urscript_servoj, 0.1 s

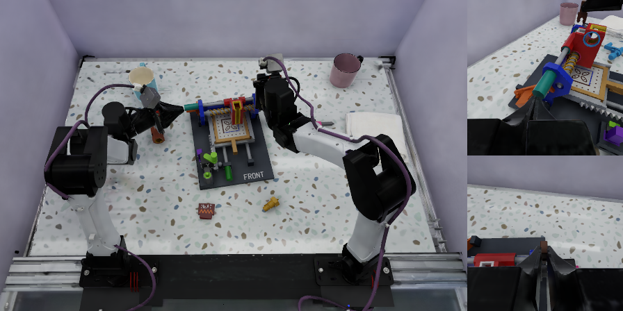R joints 32 104 66 24 23 5, 483 -76 175, 96 15 -23, 15 -99 0, 9. L joints -1 113 45 67 55 0, 443 165 121, 58 -82 0, -82 -58 1, 0. Camera -168 10 949, 48 0 -88, -1 -100 0
servoj([0.5549, 1.8098, 1.1433, 0.4188, 0.3943, 0.0913]) # right
rq_move(230) # right
servoj([-0.0090, 1.9672, 0.7883, 1.1757, 0.9538, -0.0021]) # left
rq_move(255) # left

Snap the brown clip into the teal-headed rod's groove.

servoj([0.5548, 1.8096, 1.1377, 0.4395, 0.3942, 0.0896]) # right
rq_move(255) # right
servoj([-0.0262, 1.9667, 0.7941, 1.1692, 0.9331, -0.0033]) # left
